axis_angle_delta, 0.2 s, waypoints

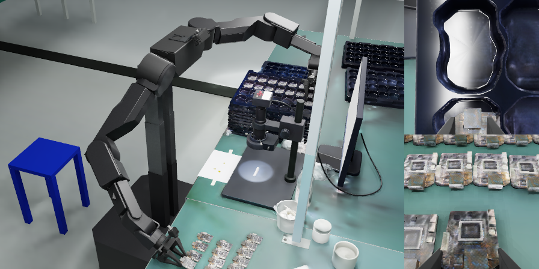R 430 -606 18, 86 -1 -51, -1 -100 1, 36. L 594 367 188, 6 -51 -86, -100 -9 -2, 22. Base. Camera 966 -1565 1295, -36 74 -56, 90 43 0

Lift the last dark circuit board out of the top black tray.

right position: 0.0 0.0 0.0; rotation: 0.19 -0.47 0.86 0.1; gripper: 0.0
left position: -0.2 -0.2 -0.8; rotation: -0.24 0.73 -0.64 0.4; gripper: 2.3
